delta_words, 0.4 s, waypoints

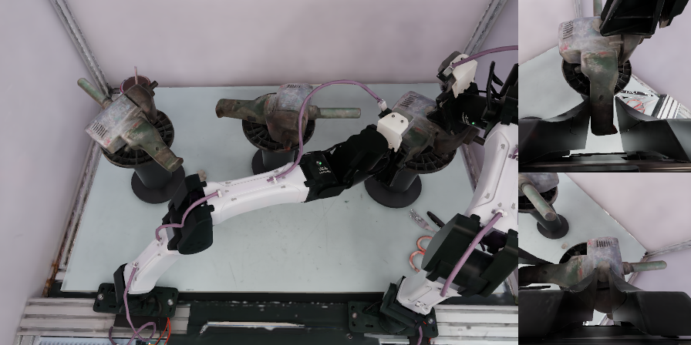R 360 654 551, -45 48 75, 76 -24 61, 24. L 270 720 473, 76 31 57, 63 -13 -76, 47. Camera 967, -3 85 52, 100 4 0

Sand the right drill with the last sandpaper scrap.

R left 6 down 12 away 25 tipnear 2 ccw 1 tipright 4 close 24 L left 2 away 2 tipaway 0 close 46
